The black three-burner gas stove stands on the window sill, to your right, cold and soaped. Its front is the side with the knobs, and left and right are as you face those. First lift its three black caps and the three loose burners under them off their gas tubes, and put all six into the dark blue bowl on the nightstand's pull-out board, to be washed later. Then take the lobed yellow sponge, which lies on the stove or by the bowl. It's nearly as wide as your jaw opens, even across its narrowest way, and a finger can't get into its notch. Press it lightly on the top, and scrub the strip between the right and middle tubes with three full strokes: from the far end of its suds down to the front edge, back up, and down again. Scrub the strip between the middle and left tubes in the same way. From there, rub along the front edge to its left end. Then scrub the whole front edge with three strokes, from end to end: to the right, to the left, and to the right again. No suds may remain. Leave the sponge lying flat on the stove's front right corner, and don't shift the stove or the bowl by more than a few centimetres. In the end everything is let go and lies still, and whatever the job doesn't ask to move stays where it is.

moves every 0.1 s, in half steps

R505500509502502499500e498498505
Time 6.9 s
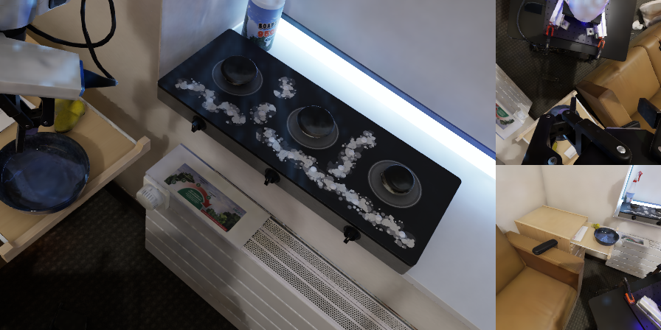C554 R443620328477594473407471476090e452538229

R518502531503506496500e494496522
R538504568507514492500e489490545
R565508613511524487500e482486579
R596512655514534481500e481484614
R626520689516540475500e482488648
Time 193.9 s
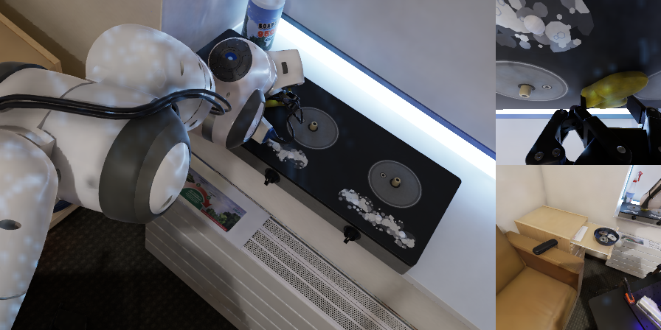C554 R551693435540573555420498560065e475593318

R417536377488498502490
R428536391489498504490
R426536388489500504490
R424536384490500506490
R418536378489502504490
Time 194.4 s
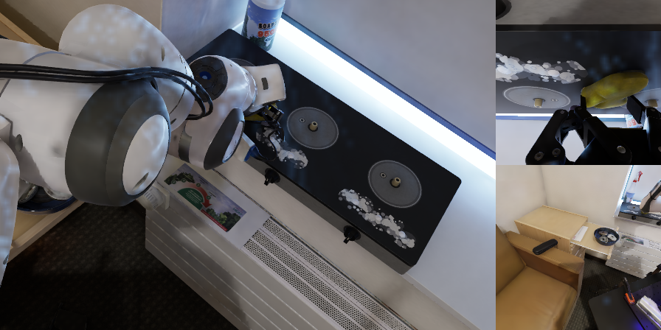C554 R542693425540573555419499559065e470583316

R428536391490502506490
R437536403490502506490
R447536413490502506490
R460536428490502506490
R470536441490504506490
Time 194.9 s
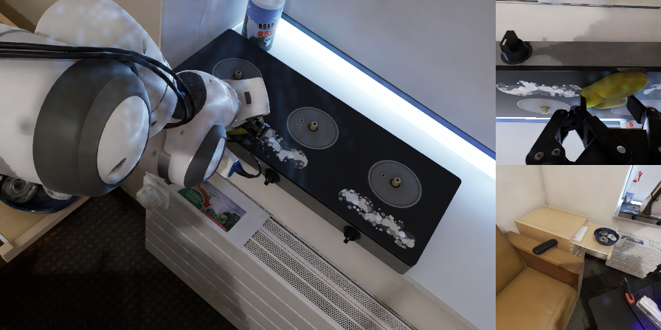C554 R534693414539574555419499559065e466576314

R461534478491504505490
R449530510491504505490
R436528538493502504490
R443526537493500504490
R433528549495500503490
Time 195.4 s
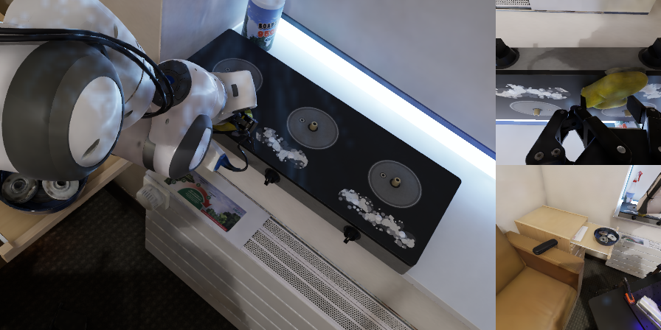C554 R527693417539576553420499560065e460576315

R431530557
R435530559
R426530569
R425530574
R430530571
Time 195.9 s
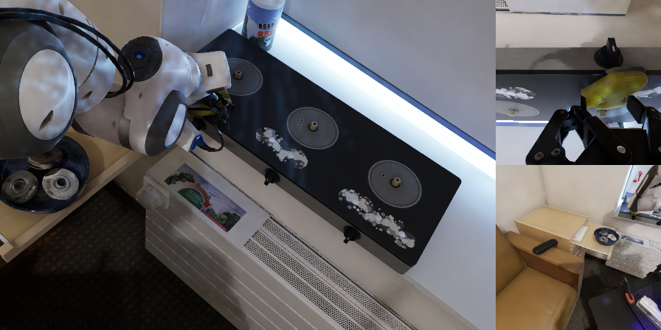C554 R515693426538576552420500560065e450579318

R434530567
R442530560
R451530552
R457530547
R465530540
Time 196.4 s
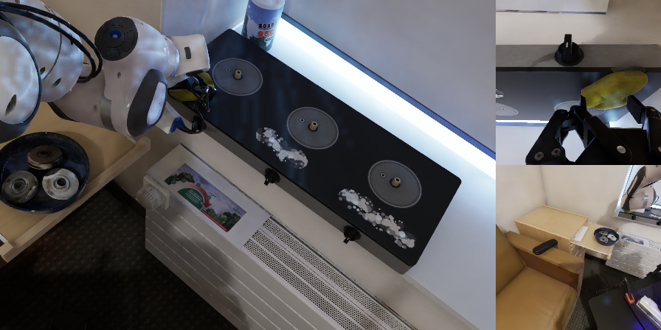C554 R507693434538576552420500560065e442583320

R469530535
R473530529
R473530526
R473530526
R473528526
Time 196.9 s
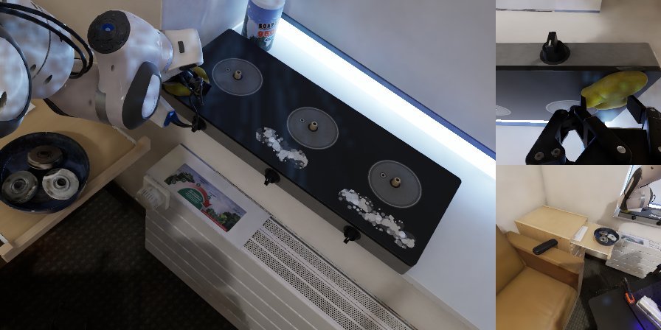C554 R504693437539576552420500560065e439585321

R471528525
R476528523
R480528518
R483528514
R486526512
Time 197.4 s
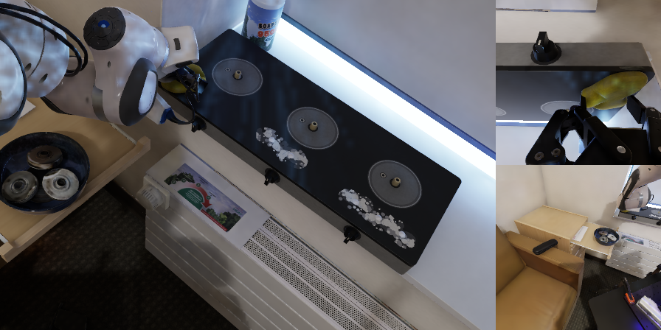C554 R502694439539576552420500560065e438587321

R486524512
R486524512
R486524512
R488524511
R510522492
R533522473
R556522453
R559524449
R572524432
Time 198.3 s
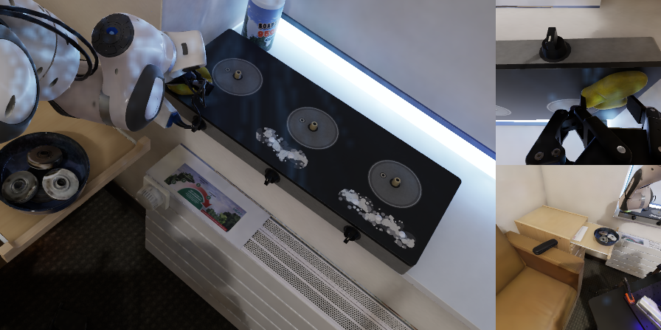C554 R507693438539575553421498561065e442586321

R577528420493498499490
R580528410491496500490
R563528419490496499490
R565530416490494499490
R564530414491494500490
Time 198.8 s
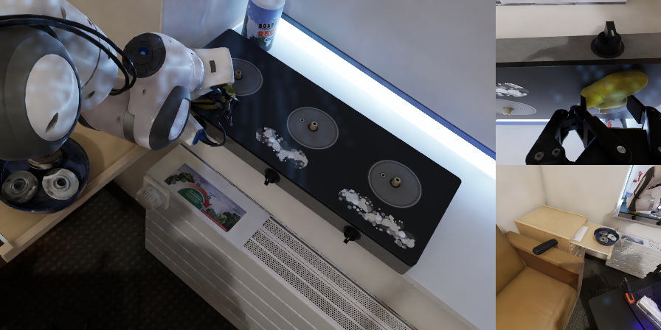C554 R520693429540575553421498561065e452582319

R570530408491494500490
R559528417491496500490
R563530412490496499490
R563530412491496500490
R568530409491496500490
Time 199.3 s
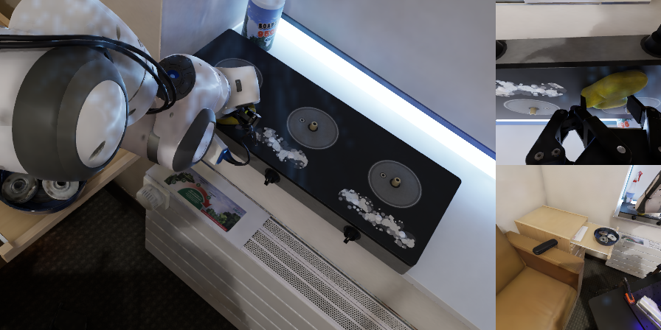C554 R531693420539575554421498561065e462578316

R558530420491496500490
R564530414491496500490
R564530414491496500490
R570530408491496500490
R558530420491496500490
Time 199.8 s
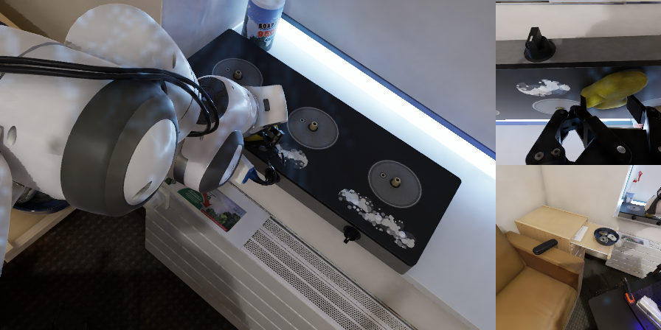C554 R543693410539575553421498561065e473576311

R562530415491496500490
R564530414491496500490
R571530410493496499490
R559530421493496499490
R563530419493496499490
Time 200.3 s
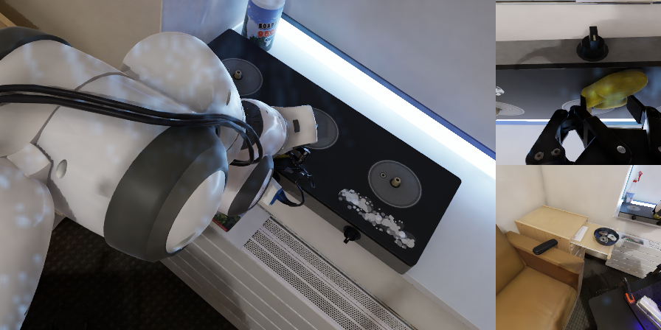C554 R555693401539575553421498561065e483575305

R564530418491496500490
R572530412491496500490
R559530421491496500490
R563530419493496499490
R565530420494496501490
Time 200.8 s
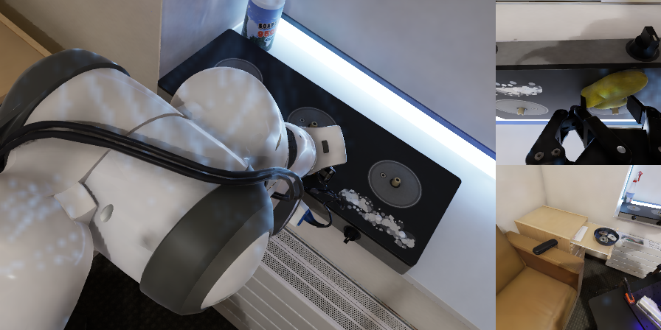C554 R567693392539575553421498561065e492574297

R573530418494496501490
R561530429494496501490
R566530429493498499490
R567532435494496501490
R574530436494496501490
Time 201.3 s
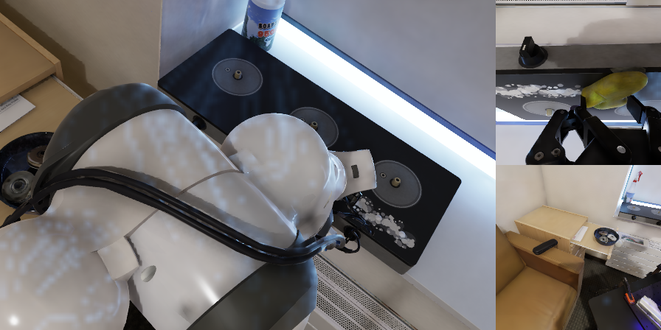C554 R578693381539575553421498561065e501574288

R564530446494496501490
R575530442493498499490
R578532443496496500490
R586530441
R575530449
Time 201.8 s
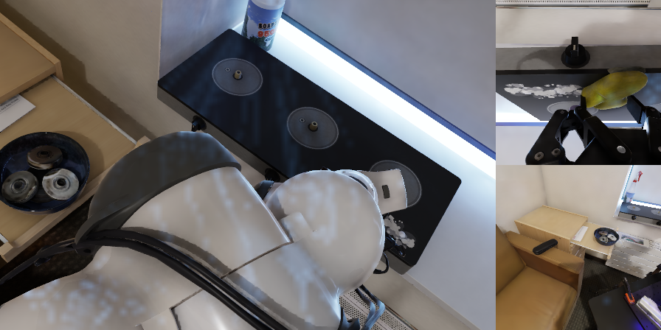C554 R589692372538576552420498561065e509576278

R582532445
R583532444
R590530443
R577530450
R583530444
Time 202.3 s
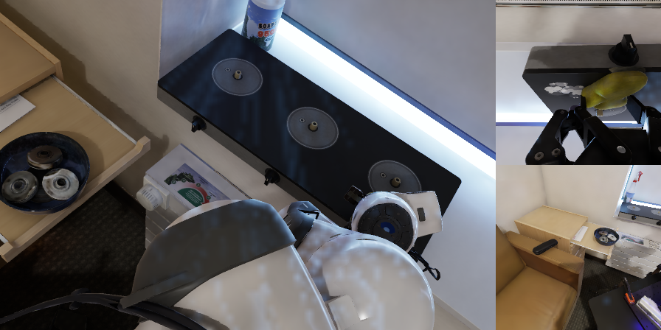C554 R601692363538576552420498561065e515581267

R585532443
R592530439
R580530446
R570532454
R557532463
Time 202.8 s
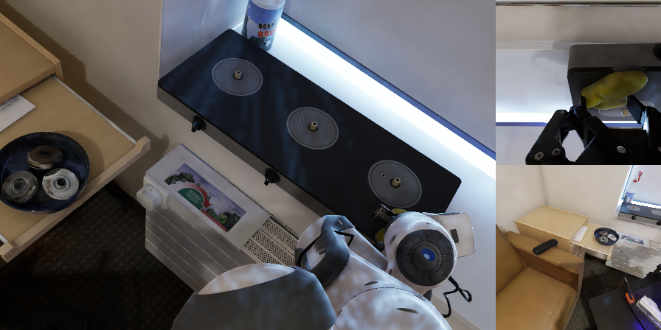C554 R612692356538576552420498561065e520586259

R541532475
R532530480
R502528499
R473526517
R446526535
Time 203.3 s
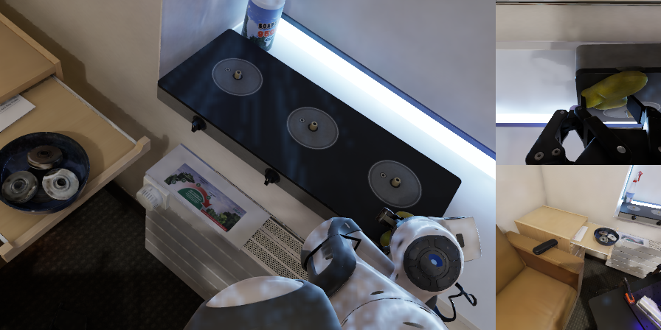C554 R614693356538576552420499560065e521587258

R443524537
R421526547
R405528551
R393532550496500505490
R406532536496502505490
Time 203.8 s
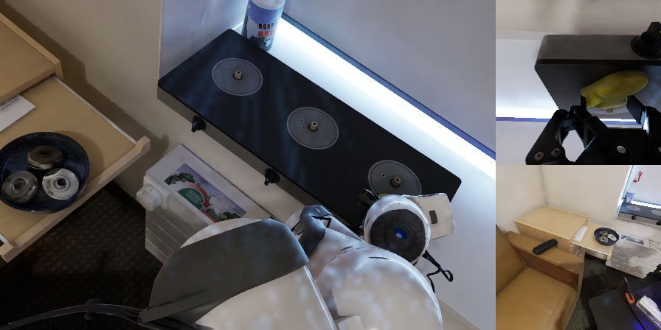C554 R605692365540574553420501559065e517584268

R403532536494502506490
R399532533495502507490
R392532537495500507490
R407532527497500506490
R405532530497500506490
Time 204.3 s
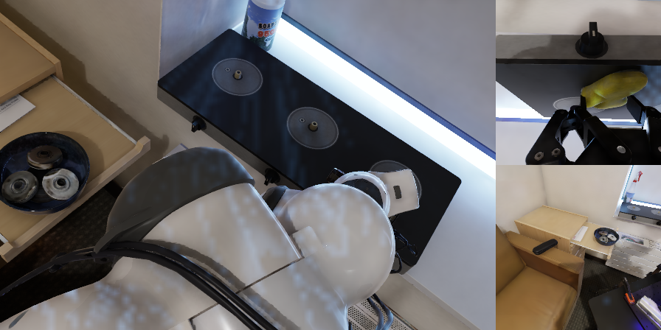C554 R593692374540575553420501560065e510579279

R403532531496500505490
R395532538496500505490
R406532529494500506490
R402532534495500507490
R402532534494500506490
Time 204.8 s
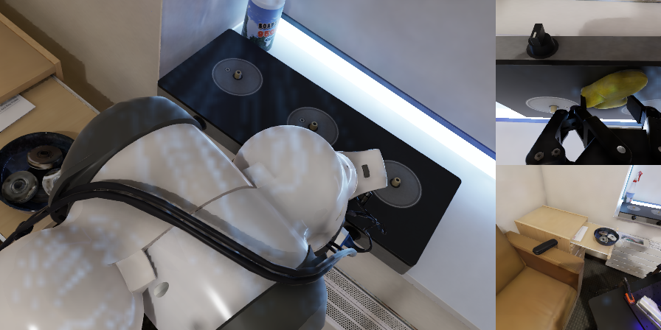C554 R581693383540575553420501560065e502576289

R397532537496500505490
R411532529496500505490
R406532532496500505490
R405532535496500505490
R399532540496500505490
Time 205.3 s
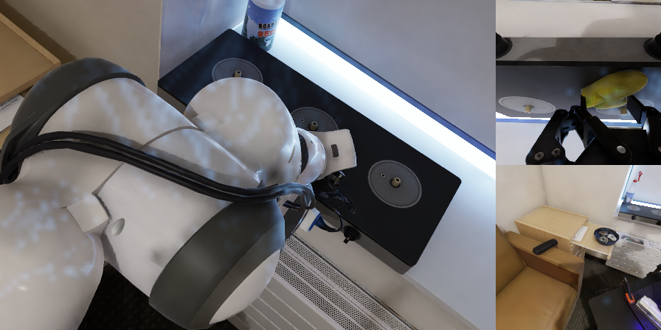C554 R569693391540575553420501560065e493575297

R412532531496500505490
R408532533
R407532534
R401532539
R413532533
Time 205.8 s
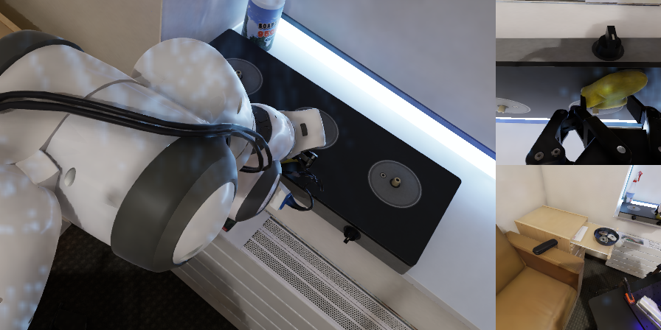C554 R556693400540575553420500560065e483574304

R410532536
R413532537
R410532541
R427532534
R426532539
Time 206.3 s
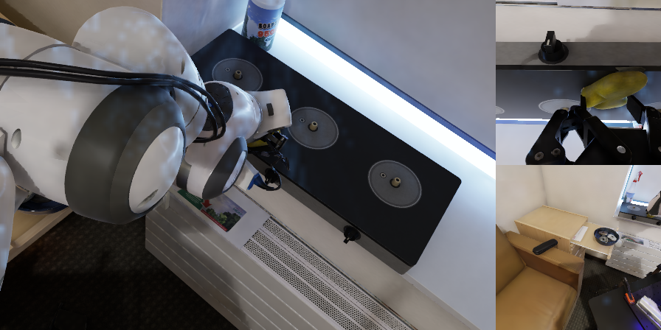C554 R542693409539575553419500559065e472574310

R428532543
R421532551
R434532546
R431532552
R431532557
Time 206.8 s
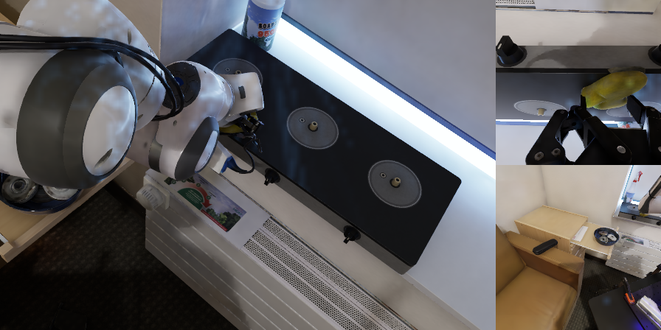C554 R530693416538576552420500559065e462575314

R425530562
R436530554
R434530558
R433530560
R427530566
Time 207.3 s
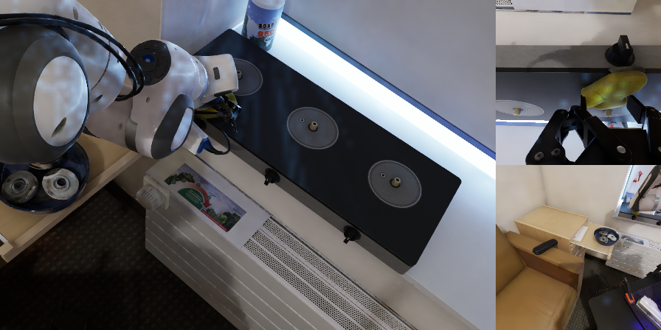C554 R519693425538576552420500560065e452578318

R438530557
R438530557
R445530553
R450530551
R453530547
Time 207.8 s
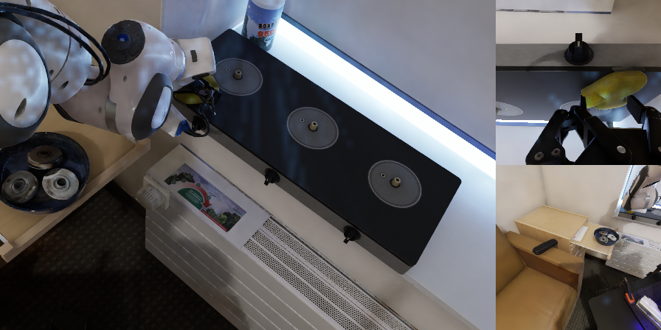C554 R509693433538577552420500560065e444582320

R457530542
R463530537
R467530532
R474530524
R476530523
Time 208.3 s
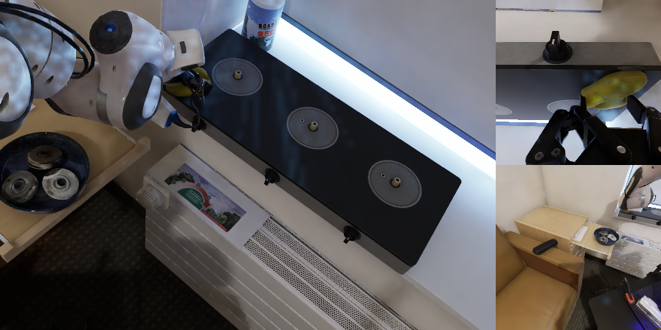C554 R505693437538576552420500560065e440585321

R475530521
R474528524
R471526525
R475526521
R477526517
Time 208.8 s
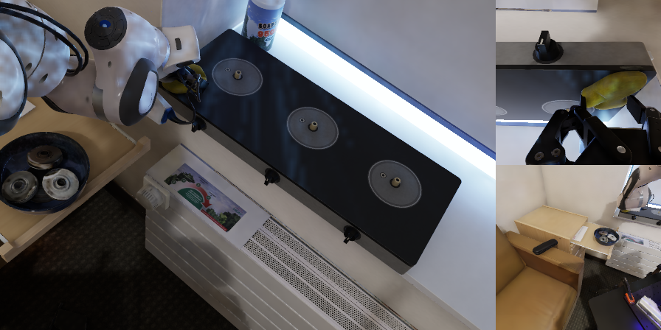C554 R503694439539576552420500560065e438586321

R483528514
R486526512
R488526511
R488524511
R488524511
R488524511
R488524511
R511524491
R533524473
R556522453
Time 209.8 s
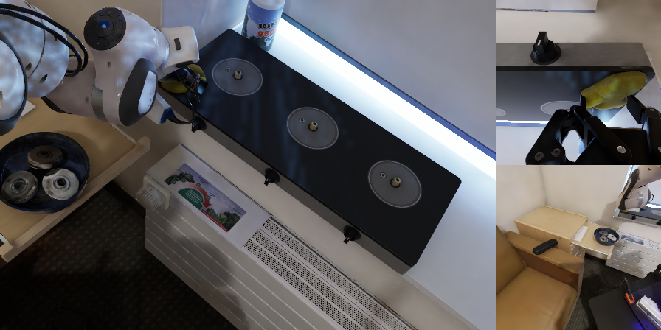C554 R503694439539576552420499560065e439586321

R559524449
R572524432
R579528419493498499490
R582530409493496499490
R564530418491496500490
